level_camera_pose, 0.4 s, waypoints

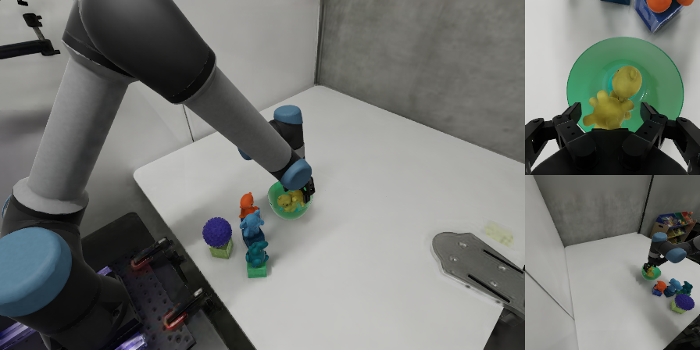R 84 648 591, 11 99 -13, -64 17 75, 85. Camera 728, -3 68 73, 100 5 0
R521662398511599487436517575085

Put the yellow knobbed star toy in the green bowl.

R519643400511599487435517574085
